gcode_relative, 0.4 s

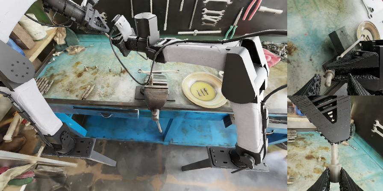R 400 178 267, 43 89 -17, 90 -40 18, 14. L 404 205 310, 28 -68 -68, -46 -72 52, 33. Camera -87 2 563, 56 6 -83, 7 -100 -3

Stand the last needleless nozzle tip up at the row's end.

T1 G91 G1 X0.0 Y0.1 Z-0.3 A0.0 B0.0 C0.0 S0.0
T2 G91 G1 X-0.5 Y0.3 Z-0.4 A-0.1 B0.1 C0.2 S34.1
